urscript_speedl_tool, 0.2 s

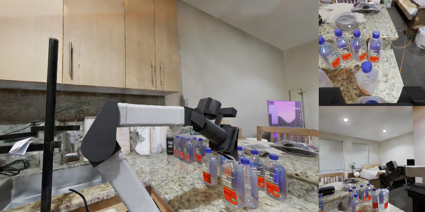R 260 170 478, 78 49 38, 45 -2 -89, 27. Camera 376, 0 -6 100, 100 3 0

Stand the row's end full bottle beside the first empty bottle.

speedl(in_tool([-0.039, -0.019, 0.014, 0.04, 0.01, 0.00]), a=5)
rq_move(255)
